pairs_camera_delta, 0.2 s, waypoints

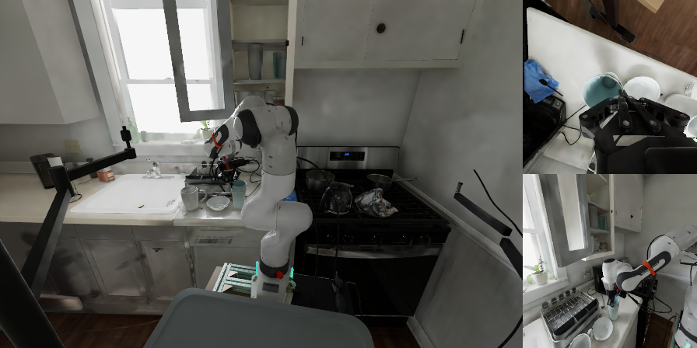R -172 67 1235, 10 90 43, -93 24 -27, 3. Camera 705, 0 -92 -39

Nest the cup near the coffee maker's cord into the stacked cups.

position x=-1 y=+1 z=+3 rotation rx=+0.4 ry=+0.4 rz=-0.4 grip=-3
